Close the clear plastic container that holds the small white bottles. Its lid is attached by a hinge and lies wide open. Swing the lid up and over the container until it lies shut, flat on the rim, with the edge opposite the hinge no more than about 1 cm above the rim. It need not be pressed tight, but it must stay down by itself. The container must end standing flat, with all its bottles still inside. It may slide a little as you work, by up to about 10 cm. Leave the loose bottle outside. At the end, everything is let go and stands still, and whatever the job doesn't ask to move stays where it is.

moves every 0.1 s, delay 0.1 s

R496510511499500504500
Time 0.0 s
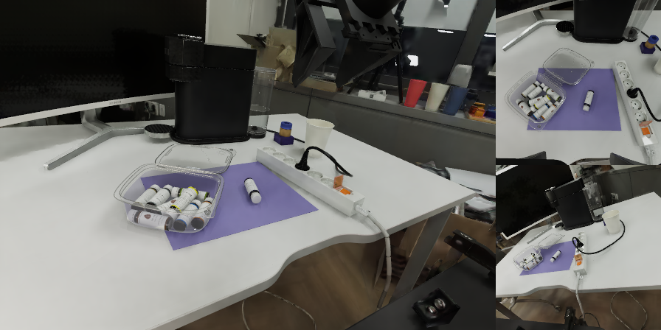C525 R526513346463567565587499550074

R493520521498499507500
R490530530496499510500
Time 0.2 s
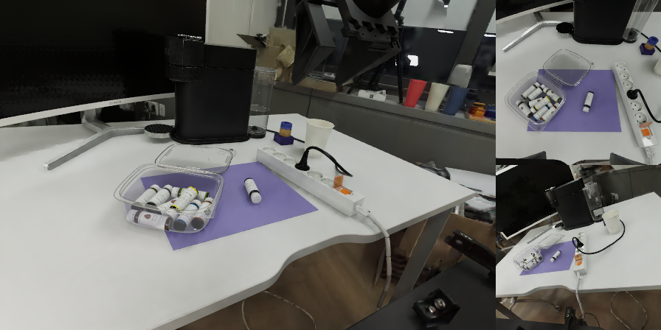C525 R525512348462565566587500550074

R490535522494498507500
R487544520491497507500
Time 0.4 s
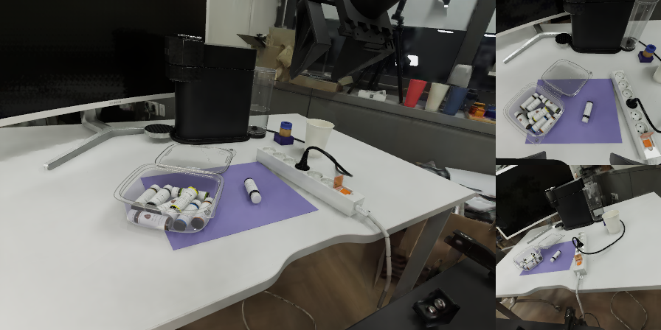C525 R525513353460562568587503549074

R485544521491496510500
R484547528492496512500
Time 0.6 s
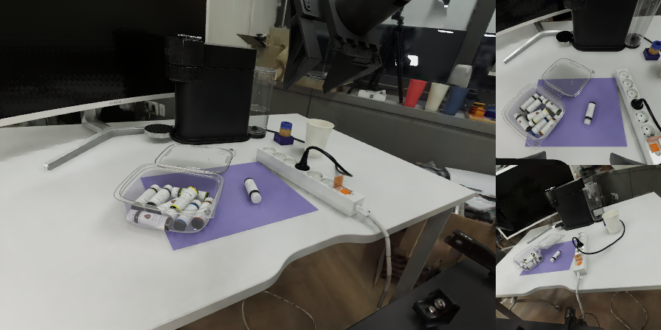C525 R523517356457562566586507550074

R489541519492497509500
R487541517492497510500
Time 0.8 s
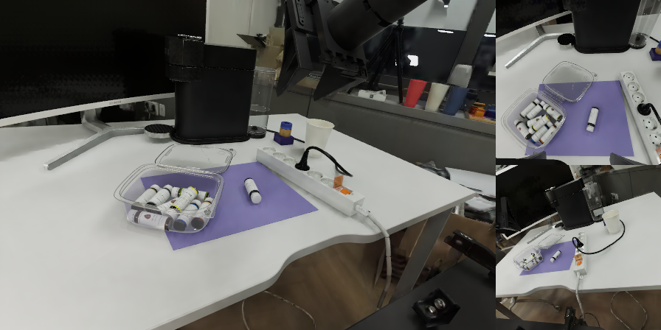C525 R522522362454561565586512550074

R485539520493497511500
R485545526492497513500
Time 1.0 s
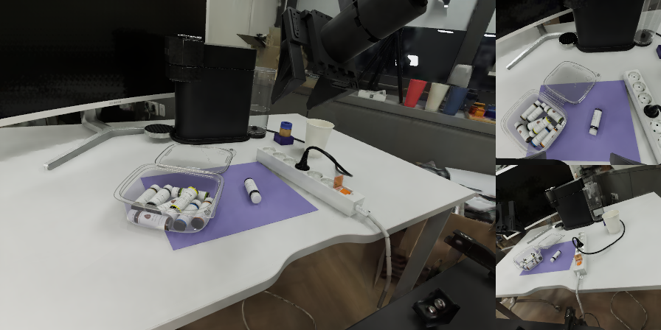C525 R520525365451560563585516551074

R490543517491497509500
R489542515491497510500
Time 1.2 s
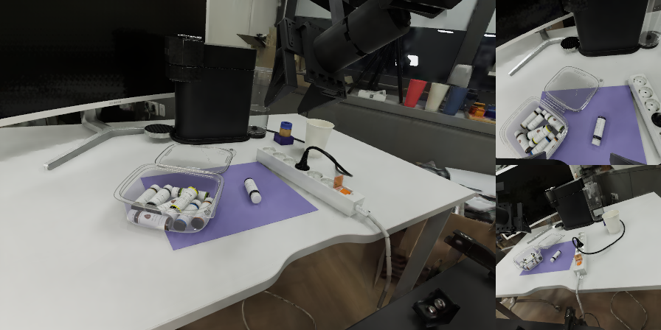C525 R518529370447558562583521551074

R487540517493497511500
R485545524492497513500
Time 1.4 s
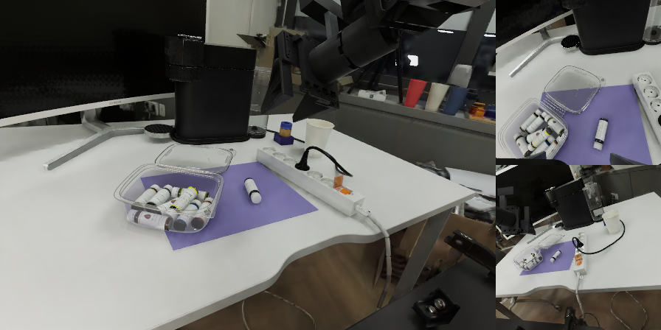C525 R517532373444557561582525551074

R490541516492498509500
R490537517492498510500
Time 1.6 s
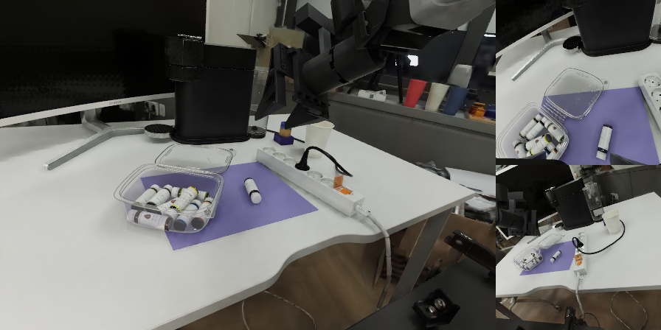C525 R515539377441556559580530551074

R487530521495497512500
R484534529495497514500
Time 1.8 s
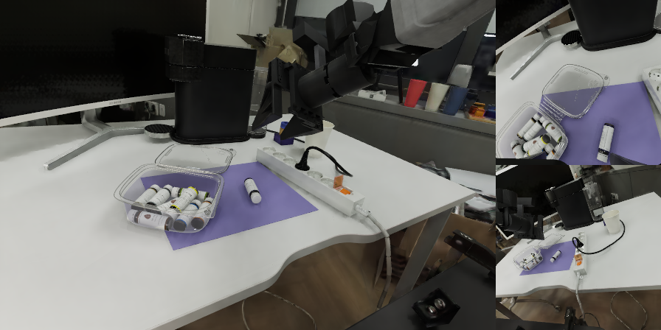C525 R515543378440556557580534550074

R489529521495498510500
R489529519495498511500
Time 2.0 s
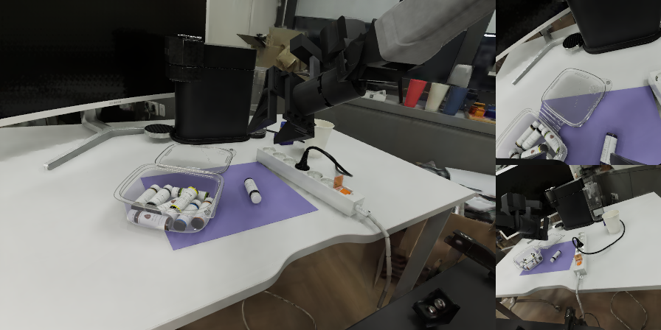C525 R512548384436553556577540551074

R486527522495497512500
R484532529495497514500
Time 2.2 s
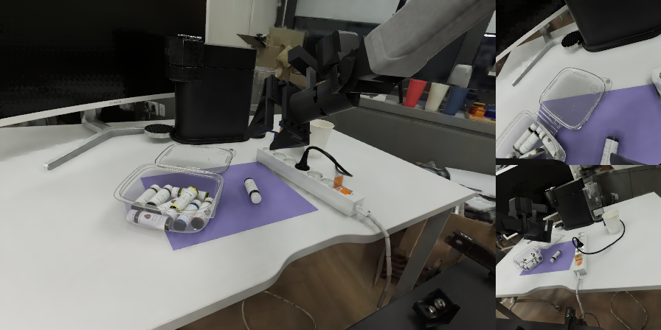C525 R510551386434551555575543550074

R490530520495498510500
R490533515493498510500
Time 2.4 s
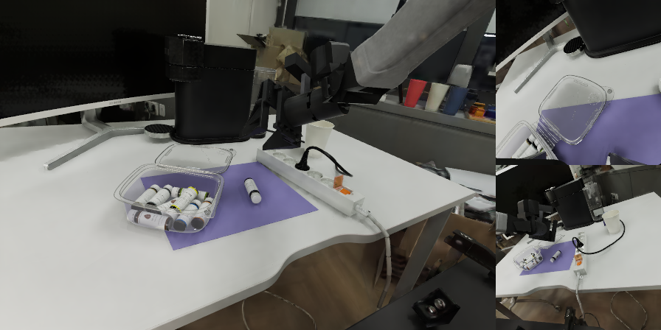C525 R508554392430547554572547551074

R487533517494498512500
R484535523494498513500
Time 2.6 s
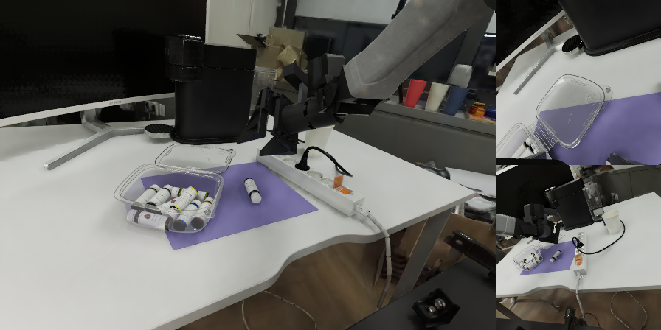C525 R506558394428545553570551550074

R490534515494498510500
R492532509493498509500
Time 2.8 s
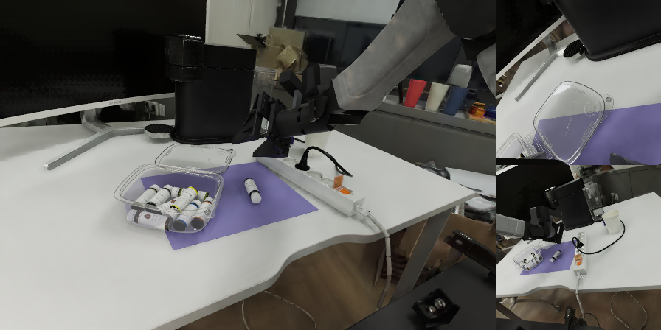C525 R504562399426541552566555551074

R492527507494498508500
R491525509495498508500
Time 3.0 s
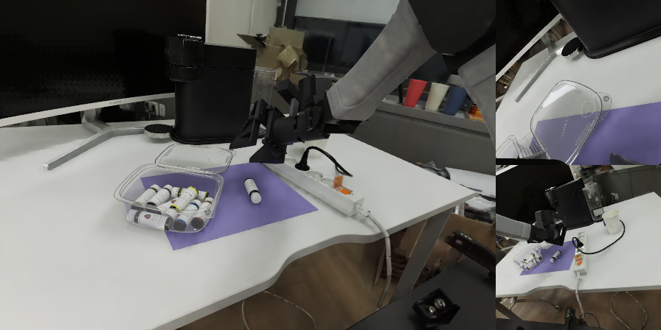C525 R502565401424540551564558550074

R492526506494498507500
R494527502494498506500
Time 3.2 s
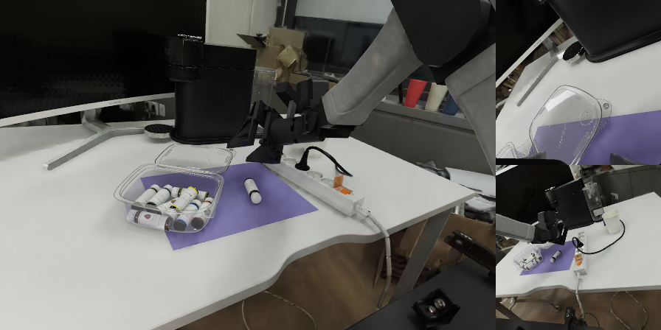C525 R501566403423537551562560550074

R495527499493498505500
R496526498494498504500
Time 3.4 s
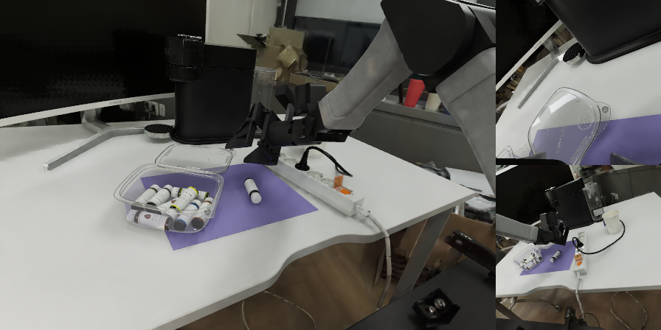C525 R500567405422535551560562550074

R496525498494498504500
R496526498494498503500
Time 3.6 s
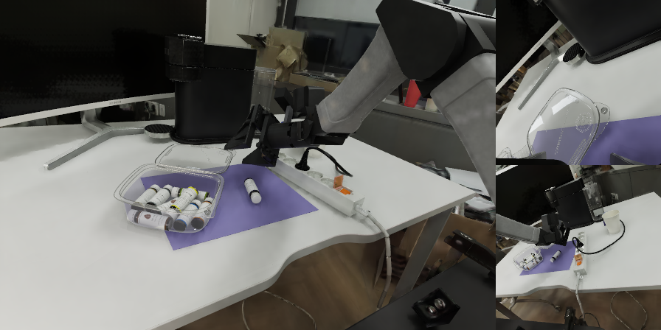C525 R499568406421534551559563550074

R496527498494498503500
R497526496494498503500
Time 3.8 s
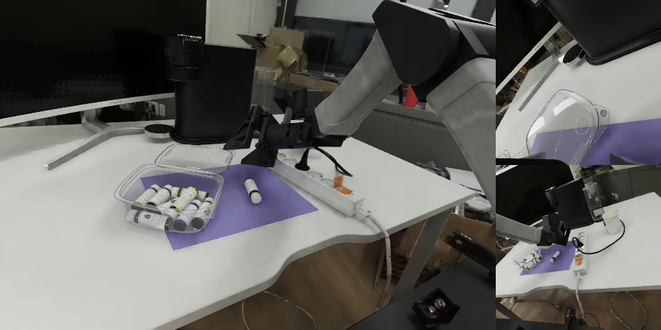C525 R498569407420533551559564550074

R498524493493498502500
R499522492493498501500
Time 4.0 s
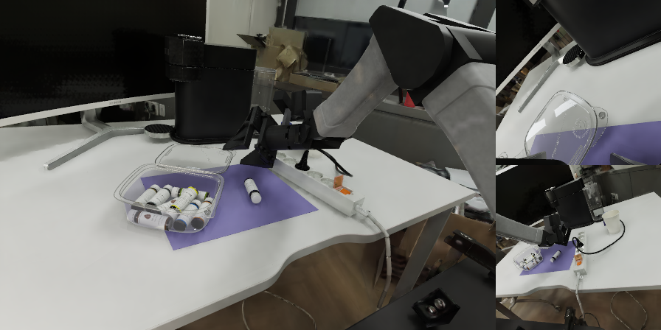C525 R498569407420533551558564550074

R500521492494498501500
R500522492494498501500
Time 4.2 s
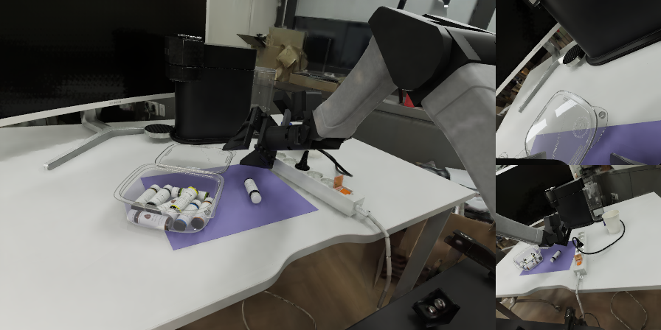C525 R498569407420532551558565550074

R500523491494498501500
R500521492494499500500
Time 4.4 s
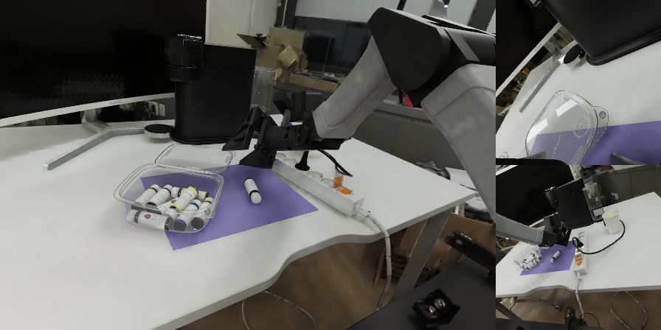C525 R497570407420532550557565550074

R501514494496500500500
R501505497
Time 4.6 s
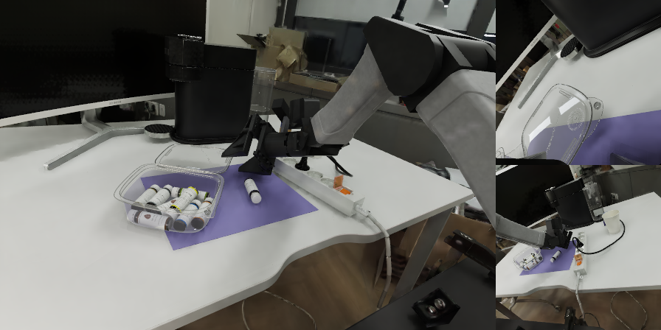C525 R497574406419534548557567548074

R501501498
hold
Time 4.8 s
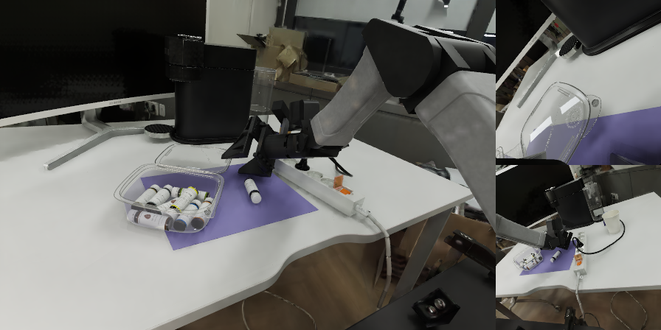C525 R497574406419534548557568547074

hold
hold
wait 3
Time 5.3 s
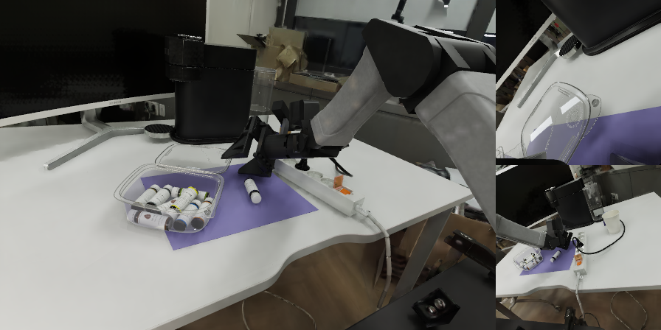C525 R497574405419534548556568547074

hold
hold
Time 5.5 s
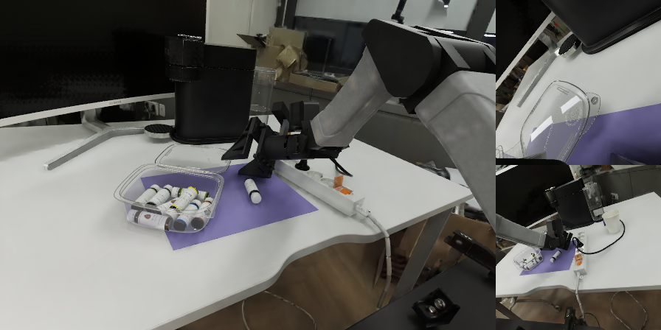C525 R498575405419534548557568547074

R500498501
R500498501
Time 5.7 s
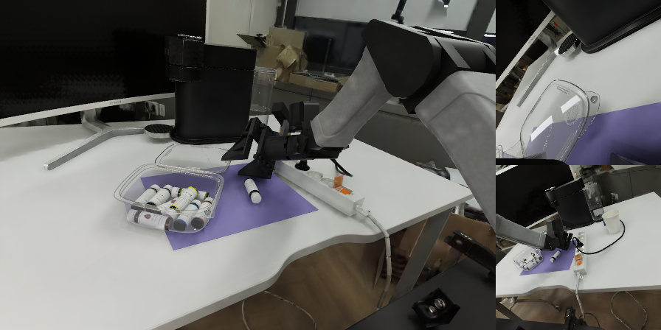C525 R498575405419535548557568547074

R493499504
R486500506500499500500
R480500509
R477501514
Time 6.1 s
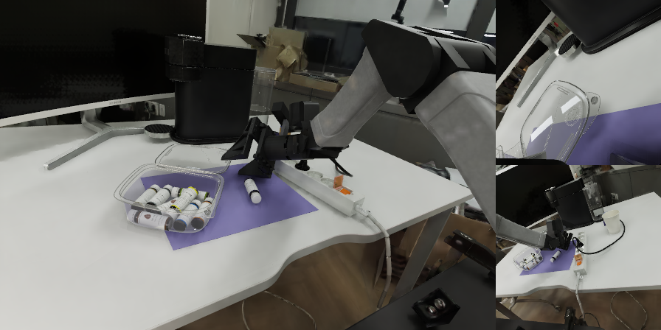C525 R497575406419534548556568547074

R475504511
R477507508497500498500
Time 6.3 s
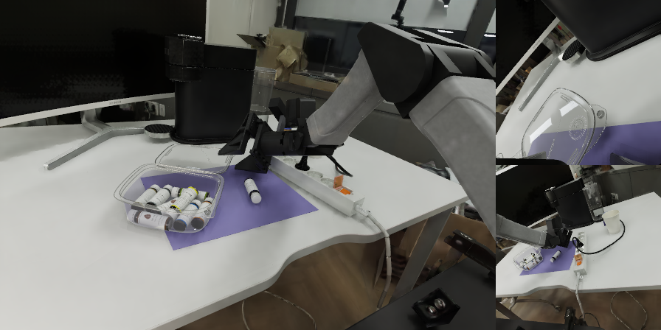C525 R494573408418531548555567550074

R484508505496502498500
R490507505495502497500
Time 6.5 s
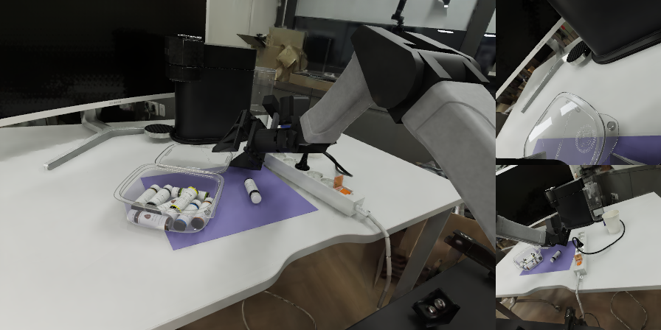C525 R491572409417530547554567551074

R495490502502499495500
R497473501509494492500
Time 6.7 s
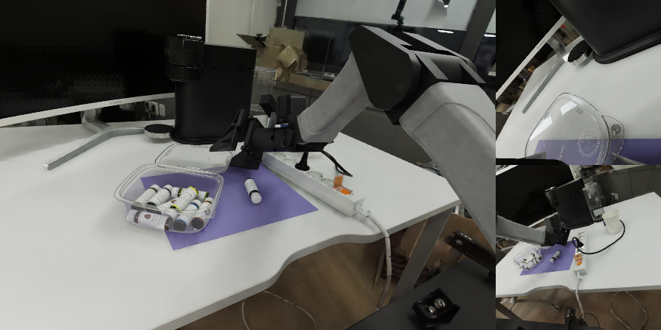C525 R490572409417531547554567551074

R497463495515491490500
R496449491521487489500
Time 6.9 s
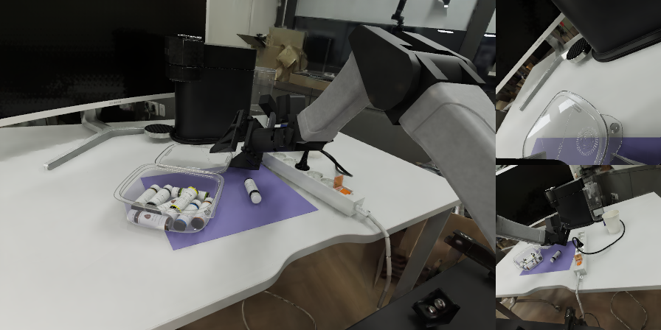C525 R490573409417533545555565552074

R491436481526485491500
R487435469527483491500
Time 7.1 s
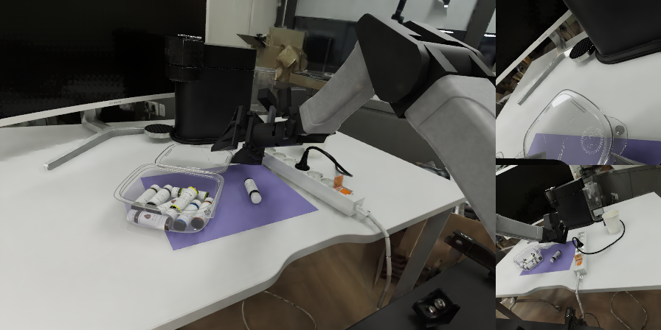C525 R491568408417534545556558560074

R485448458526482491500
R483460455525482491500
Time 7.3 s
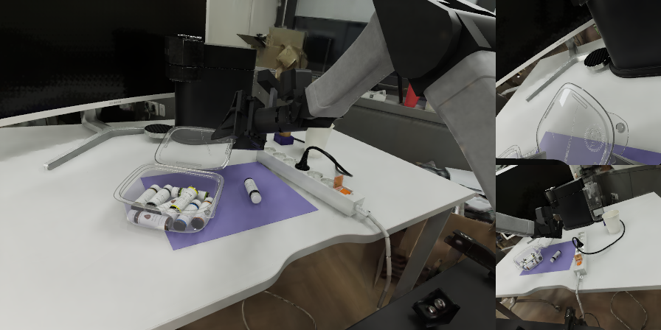C525 R491561405416532544554550567074

R486474465520486494500
R488479466521487495500
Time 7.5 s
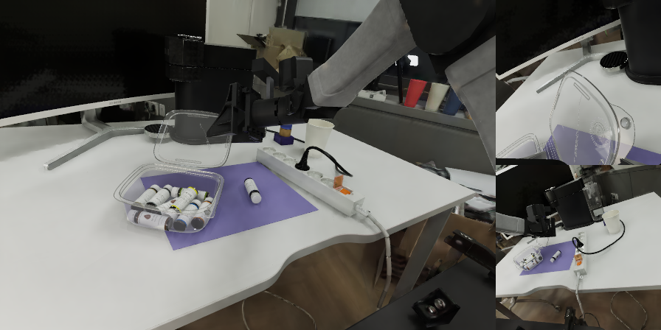C525 R488555396414532539550539578074

R490479465524487495500
R492478472521489496500
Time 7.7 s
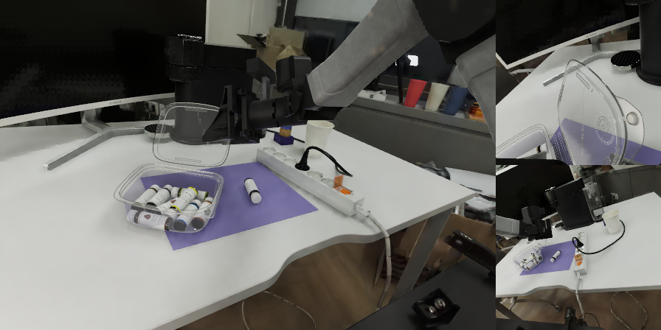C525 R487556391413533536547533582074

R492475473525487497500
R494476473529486498500
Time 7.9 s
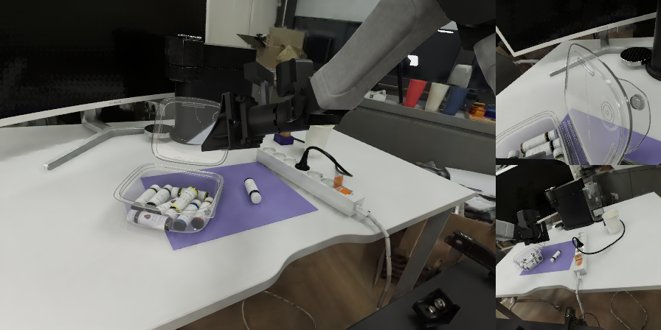C525 R487557385412533534543526586074

R500485466530485497500
R502492465531484497500
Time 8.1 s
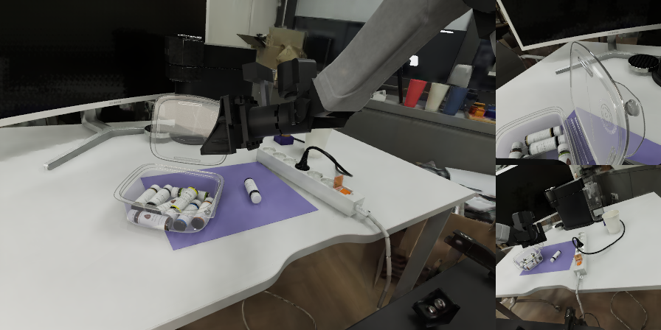C525 R488556380411532532539517591074

R499494472533483498500
R498493479534483498500
